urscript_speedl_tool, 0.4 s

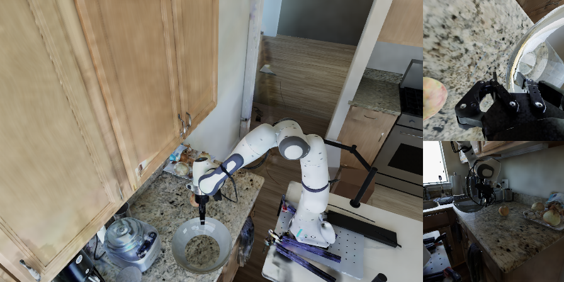R -47 1192 785, 2 92 -38, 4 -38 -92, 49. Camera 1273, 0 64 77, 100 0 0

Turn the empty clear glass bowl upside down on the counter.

speedl(in_tool([0.000, 0.001, -0.001, 0.00, 0.01, 0.00]), a=5)
rq_move(226)
